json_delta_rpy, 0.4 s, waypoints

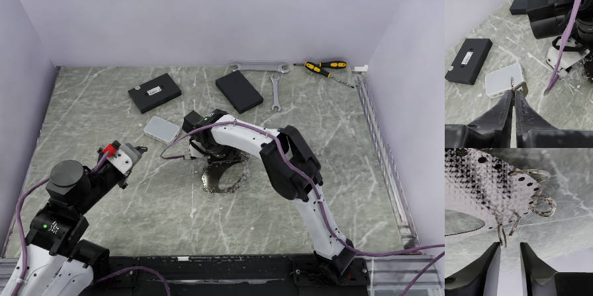R 350 -80 33, 27 -31 -91, 96 2 28, 18. L 228 184 259, 81 -58 -12, -58 -74 -35, 3. Camera -177 10 952, 51 -3 -86, -1 -100 3

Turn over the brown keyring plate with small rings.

{"right": {"position": {"x": -8.0, "y": -1.9, "z": -6.0}, "rotation": {"roll": -2.6, "pitch": 10.5, "yaw": 8.6}}, "left": {"position": {"x": 0.2, "y": 0.4, "z": 0.1}, "rotation": {"roll": 0.0, "pitch": 0.0, "yaw": 0.1}, "grip": 0.00}}
